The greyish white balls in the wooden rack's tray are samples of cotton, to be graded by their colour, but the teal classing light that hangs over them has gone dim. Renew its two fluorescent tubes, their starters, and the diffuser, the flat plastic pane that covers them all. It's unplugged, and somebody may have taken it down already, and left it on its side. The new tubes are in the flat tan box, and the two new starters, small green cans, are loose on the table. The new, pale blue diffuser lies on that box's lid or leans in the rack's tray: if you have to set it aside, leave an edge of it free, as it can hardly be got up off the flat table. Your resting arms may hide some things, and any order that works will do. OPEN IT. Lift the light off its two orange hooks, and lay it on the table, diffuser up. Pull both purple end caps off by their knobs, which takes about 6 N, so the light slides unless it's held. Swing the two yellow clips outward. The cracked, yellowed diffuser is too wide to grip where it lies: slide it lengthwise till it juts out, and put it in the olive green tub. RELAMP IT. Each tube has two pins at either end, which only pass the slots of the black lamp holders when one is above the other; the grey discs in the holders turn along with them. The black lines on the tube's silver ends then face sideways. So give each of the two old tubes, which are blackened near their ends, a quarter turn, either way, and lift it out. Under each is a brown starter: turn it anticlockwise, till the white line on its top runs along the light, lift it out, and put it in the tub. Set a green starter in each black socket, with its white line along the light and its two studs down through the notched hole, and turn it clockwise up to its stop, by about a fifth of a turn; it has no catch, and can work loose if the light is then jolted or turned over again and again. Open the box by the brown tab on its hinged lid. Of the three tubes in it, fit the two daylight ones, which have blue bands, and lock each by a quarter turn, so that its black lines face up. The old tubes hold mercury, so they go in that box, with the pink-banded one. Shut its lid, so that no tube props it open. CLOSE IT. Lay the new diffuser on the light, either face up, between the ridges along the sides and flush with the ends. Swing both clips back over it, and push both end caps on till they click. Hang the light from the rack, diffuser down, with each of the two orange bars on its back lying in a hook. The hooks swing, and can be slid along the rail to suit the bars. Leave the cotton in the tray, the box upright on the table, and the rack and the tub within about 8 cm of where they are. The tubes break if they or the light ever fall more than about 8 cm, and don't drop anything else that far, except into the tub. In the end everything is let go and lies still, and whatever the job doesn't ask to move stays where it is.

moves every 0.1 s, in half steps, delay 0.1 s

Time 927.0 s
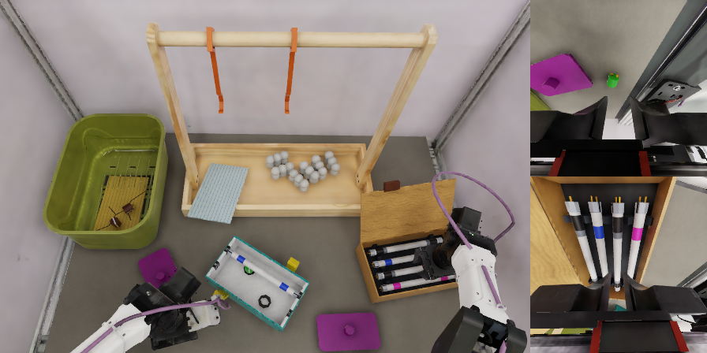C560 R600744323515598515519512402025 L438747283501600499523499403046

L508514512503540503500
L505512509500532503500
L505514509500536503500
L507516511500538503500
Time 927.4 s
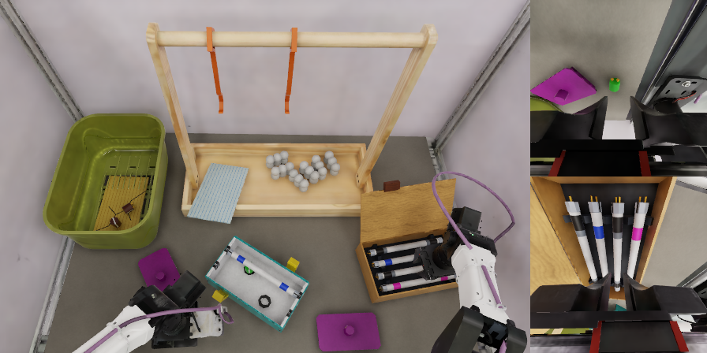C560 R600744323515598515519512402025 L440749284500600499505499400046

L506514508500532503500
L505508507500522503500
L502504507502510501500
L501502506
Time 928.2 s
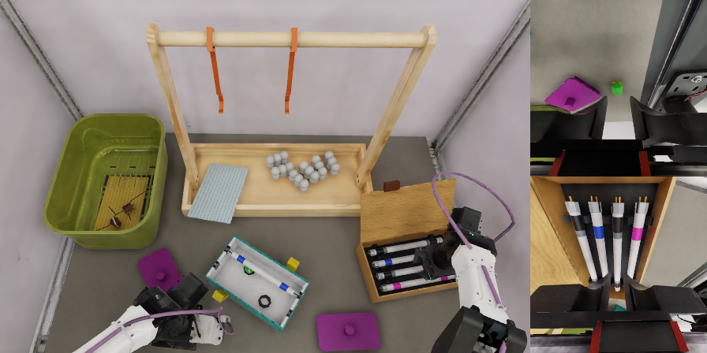C560 R600744323515598515519512402025 L440750284500600499491499400046

hold
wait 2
L495494496499484502500
L492486494496466502500
L491478495497450500500
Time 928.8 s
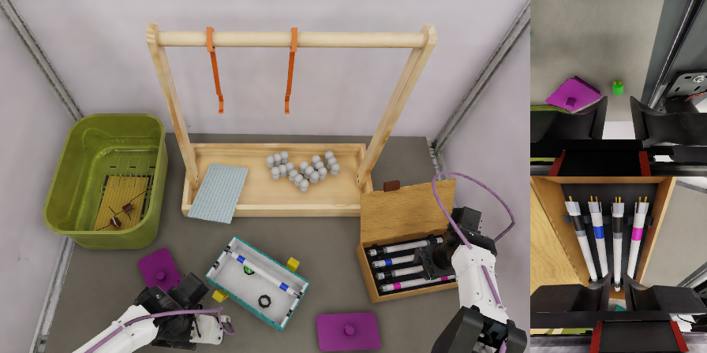C560 R600744323515598515519512402025 L440750285499600499492499400046

L493470499499440502500
L496464507501434498500
L500464510501432498500
L498468509501430498500
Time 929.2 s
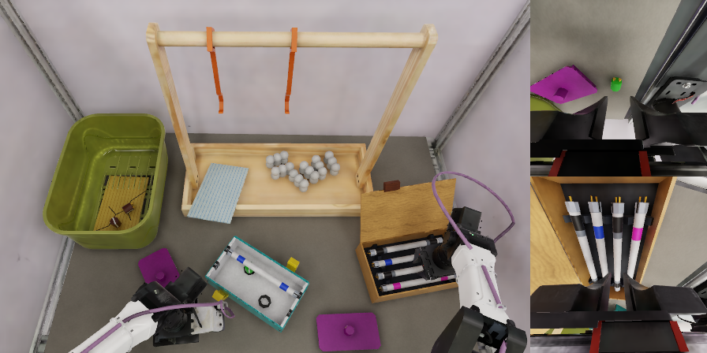C560 R600744323515598515519512402025 L439748285499600499515499401046

L496472507501430498500
L498474506501430498500
L498476509501430498500
L500480510501430498500
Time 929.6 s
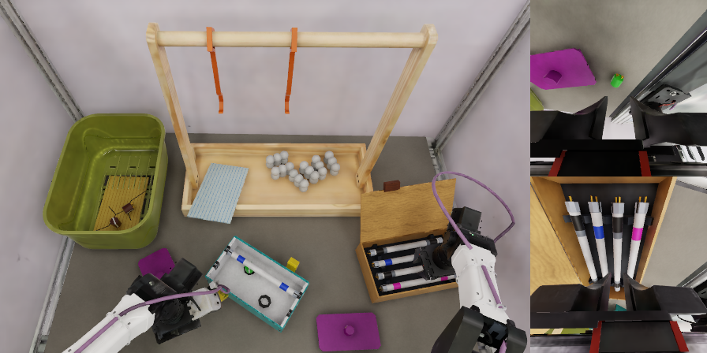C560 R600744323515598515519512402025 L438746286499600499543499410046

L498482512501430498500
L498484512501430498500
L500486513503430497500
L501488514503430497500
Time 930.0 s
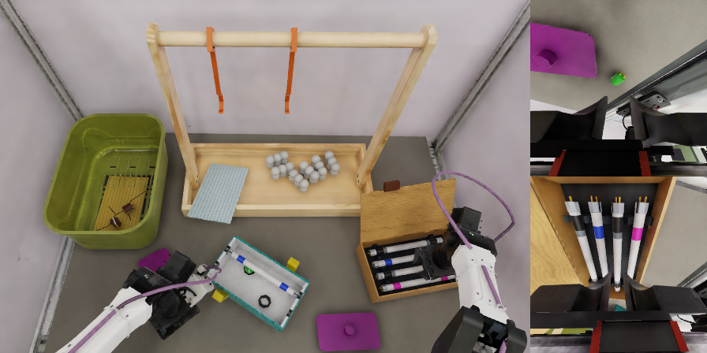C560 R600744323515598515519512402025 L437745287499600498568499427046

L503490515503432497500
L503492518505432497500
L505494522505434497500
L504498524507434495500
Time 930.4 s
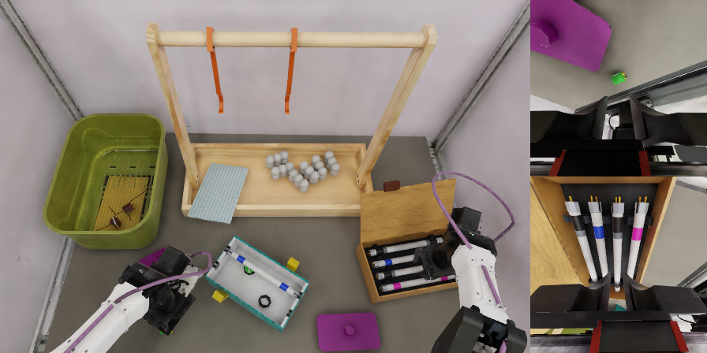C560 R600744323515598515519512402025 L436746287499600497588499452046

L504502524507434495500
L504506524507440495500
L503510518505446497500
L503512513503456497500
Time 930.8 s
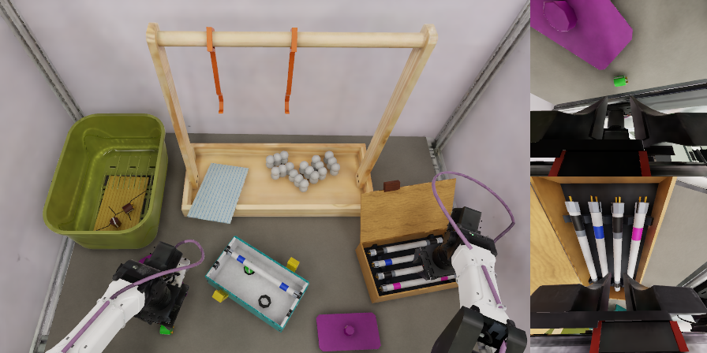C560 R600744323515598515519512402025 L435747289500600498597500474046

L499516507501460498500
L498516506501462498500
L498518506501462498500
L498514506501468498500
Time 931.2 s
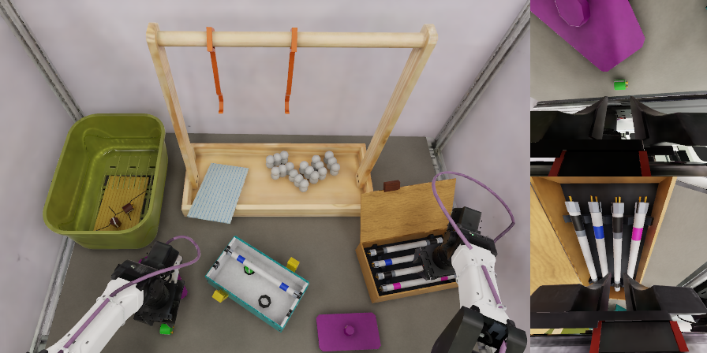C560 R600744323515598515519512402025 L435749290500600498600500492046

L499508507501476498500
L502502507501484498500
L502500507501488498500
L501498506501490498500
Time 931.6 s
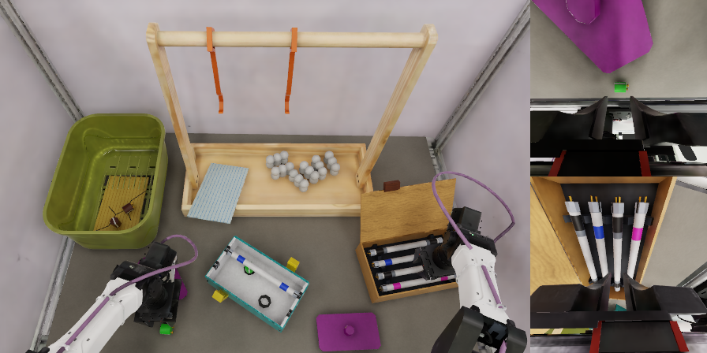C560 R600744323515598515519512402025 L434751290500600498600500498046

L501498506501492498500
L501498506501492498500
L502498504
L503498503
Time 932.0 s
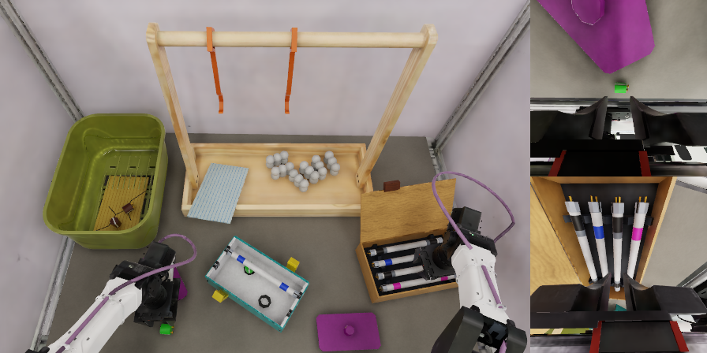C560 R600744323515598515519512402025 L434751290500600498600500502046

L503498503
hold
hold
hold
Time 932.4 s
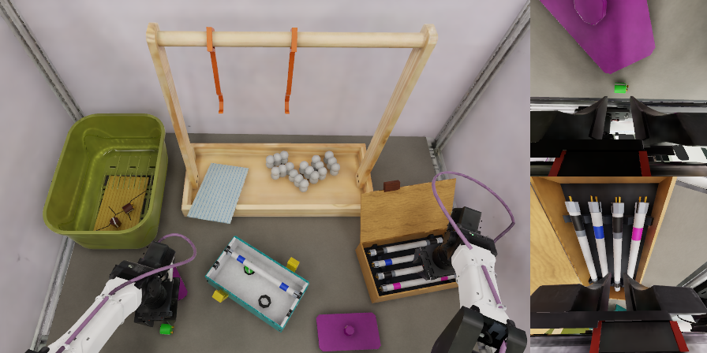C560 R600744323515598515519512402025 L434751290500600498600500503046

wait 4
L500490497500518500500
L499484492499536502500
L502476491499552502500
L502470491499562502500
L503470490499566502500
L502470488499566502500
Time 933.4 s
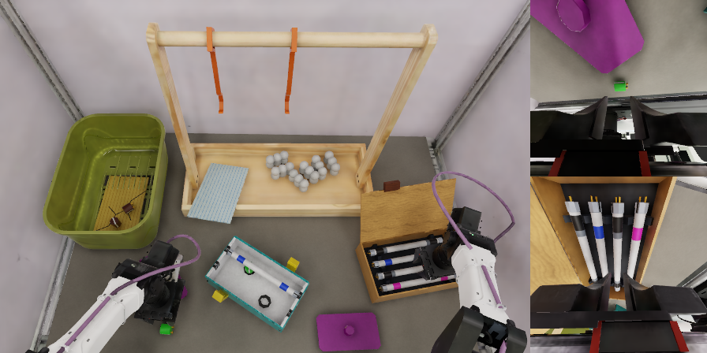C560 R600744323515598515519512402025 L435749291500600499599500484046

L500474487500568500500
L502474488500568500500
L500478490500568500500
L502480491500568500500
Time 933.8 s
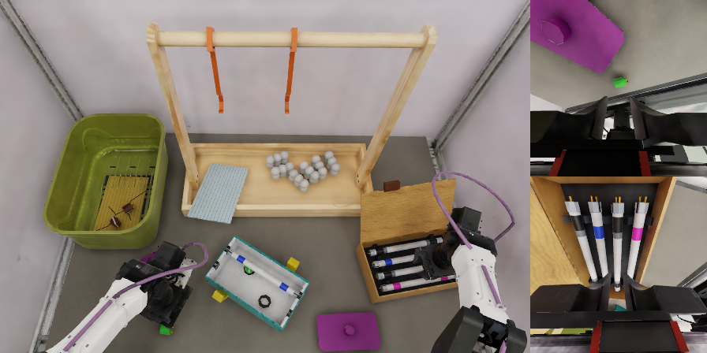C560 R600744323515598515519512402025 L436746290500600499590500456046

L502484491502568501500
L504486493502568501500
L504488493503570500500
L504492493502570501500
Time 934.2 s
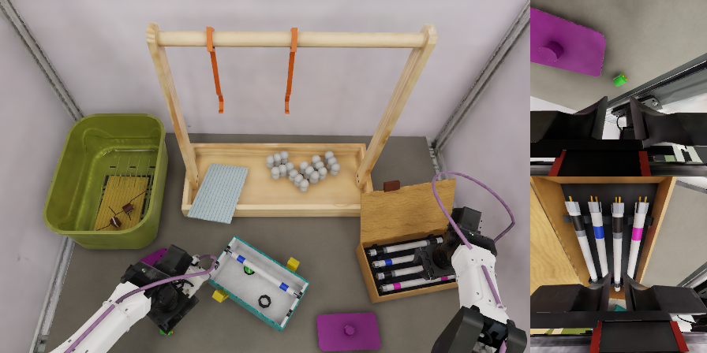C560 R600744323515598515519512402025 L437745289500600499573500432046

L502494491502568501500
L500498490500568503500
L499502489500568503500
L499508486500568503500
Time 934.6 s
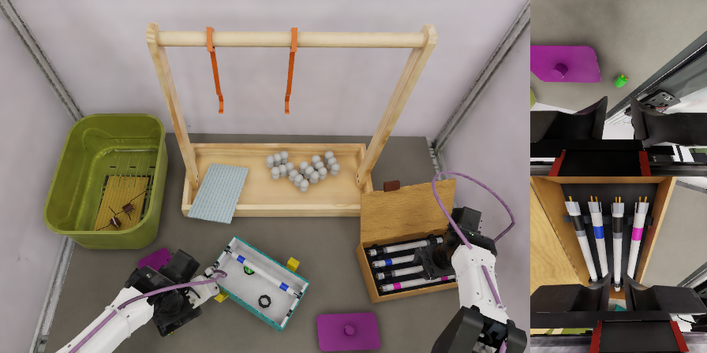C560 R600744323515598515519512402025 L440744289501600501547501412046

L497514485499570504500
L499518486499570504500
L499522486499564504500
L500524487500558503500
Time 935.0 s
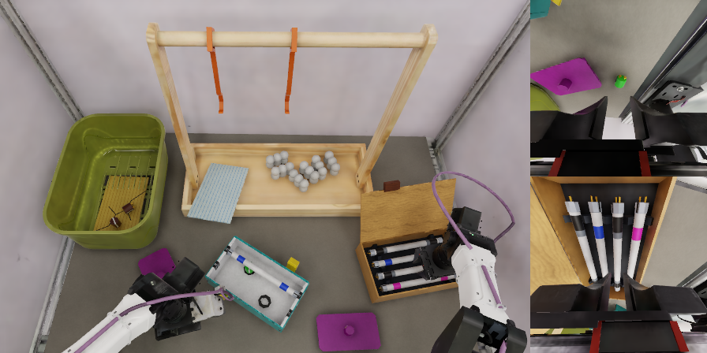C560 R600744323515598515519512402025 L440745288500600500518500402046

L499522489500548503500
L498520490502542501500
L498520490502538501500
L497522487500538503500
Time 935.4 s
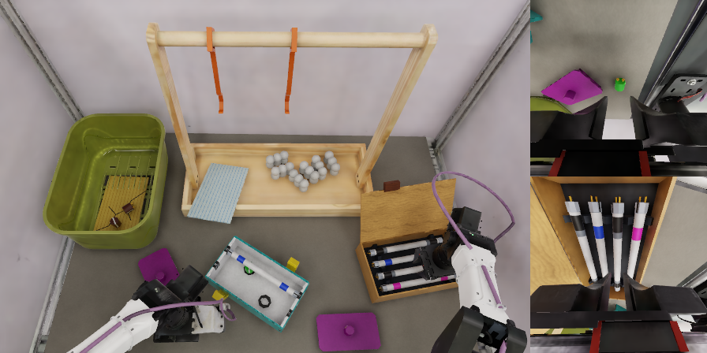C560 R600744323515598515519512402025 L440748286499600500501500400046

L497520487499532502500
L496514492499524502500
L495510493499516502500
L495506493499512502500
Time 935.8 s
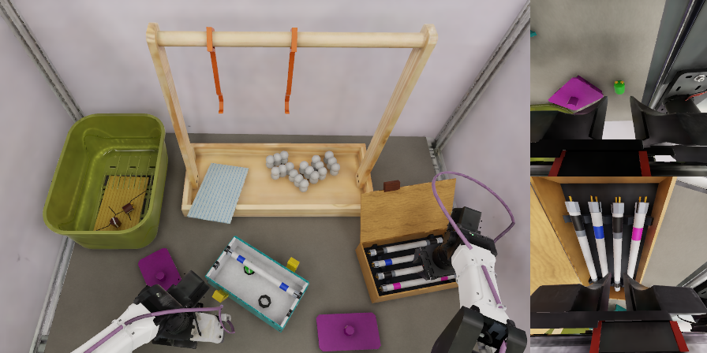C560 R600744323515598515519512402025 L441750286499600500490500401046

L496506492499508502500
L495506491499508502500
L495506491499508502500
L495506491499506502500
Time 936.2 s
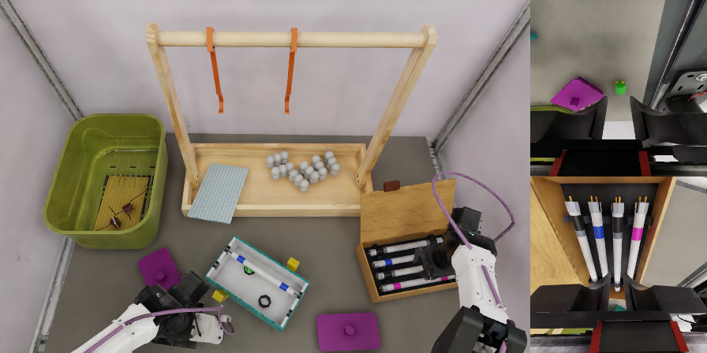C560 R600744323515598515519512402025 L441750286499600500488500401046

L497502495
hold
hold
hold
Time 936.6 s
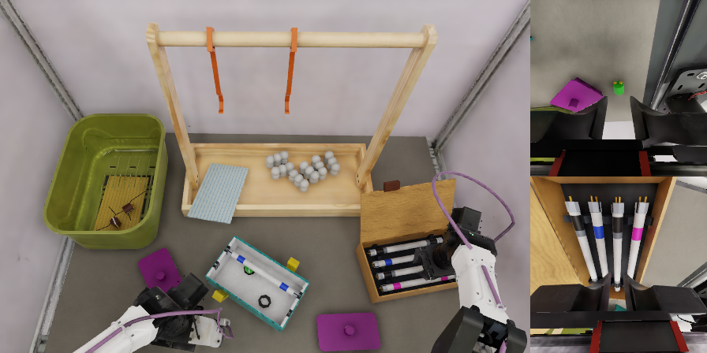C560 R600744323515598515519512402025 L440750285499600499485499401046

L505516507504490498500
L510532516507480495500
L508544515505480497500
L508546515504484498500
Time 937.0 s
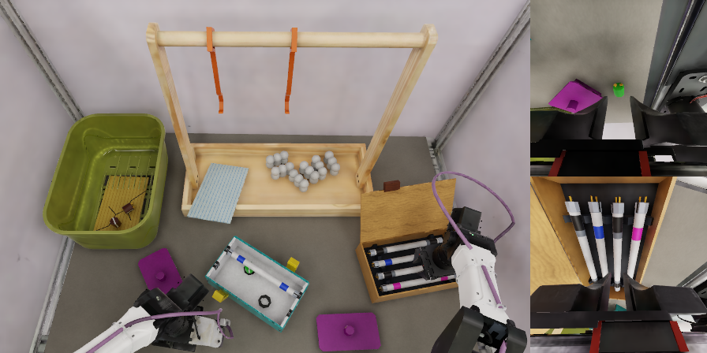C560 R600744323515598515519512402025 L440753285500600500487500401046

L503544505500488500500
L496540499499492502500
L496528499499492502500
L497516500499492502500
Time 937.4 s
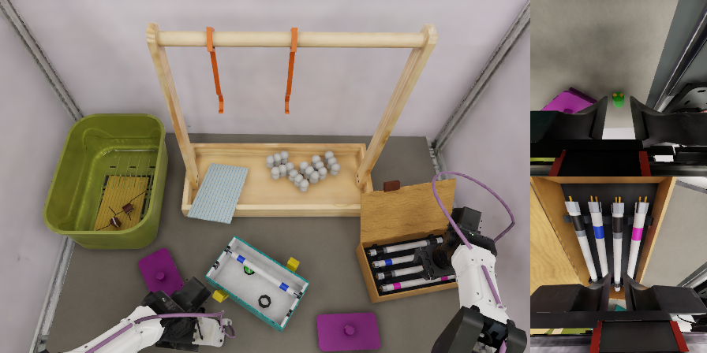C560 R600744323515598515519512402025 L440759285499600500489500401046

L501506506500492500500
L499504504500492500500
L497504503499492502500
L497504503499492502500
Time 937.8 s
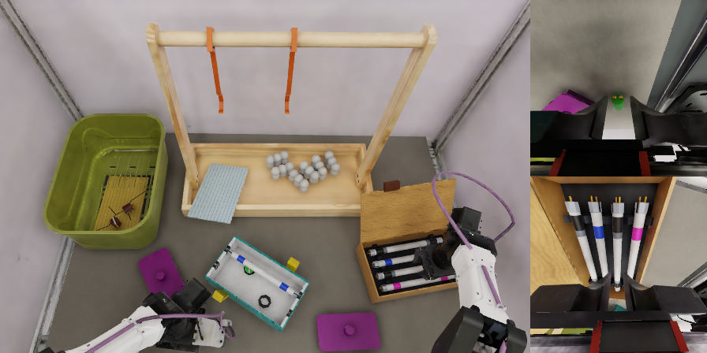C560 R600744323515598515519512402025 L440760285500600500489500401046

L497504503499494502460
L500500503500494500460
L500498503503498500466
L502498501503498500478
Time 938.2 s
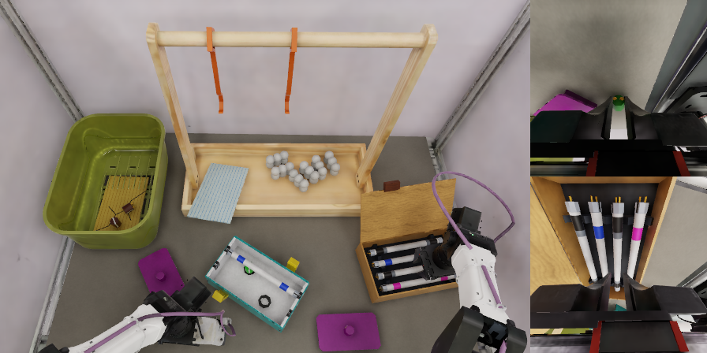C560 R600744323515598515519512402025 L440761285499600499492499400023

L502498501500500500478
L502498501500500500478
L498478496
L495456493496502502490
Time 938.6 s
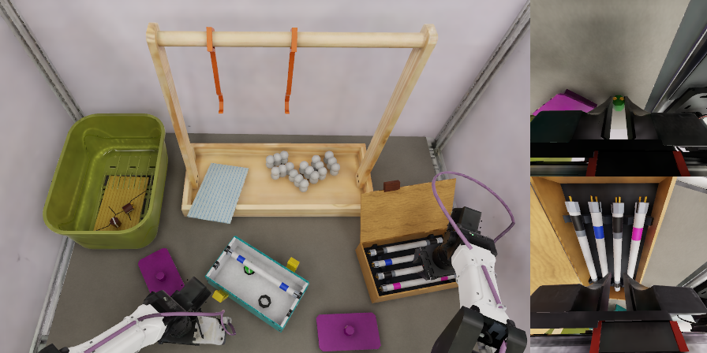C560 R600744323515598515519512402025 L440761285499600499493499400023

L498438499500502500490
L505426504
L502446501
L495470493
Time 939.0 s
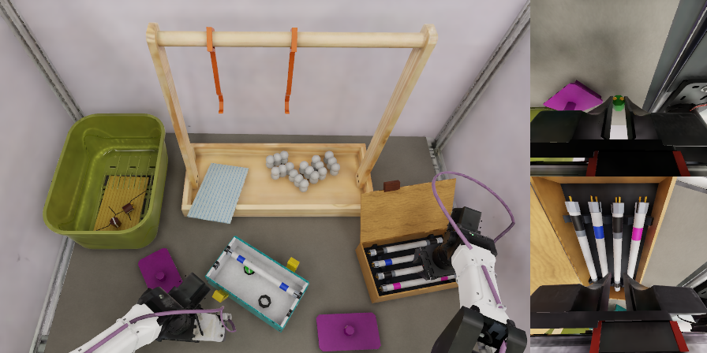C560 R600744323515598515519512402025 L441753287500600501493501400023

L493488489
L493492489
L498492493
L498492496
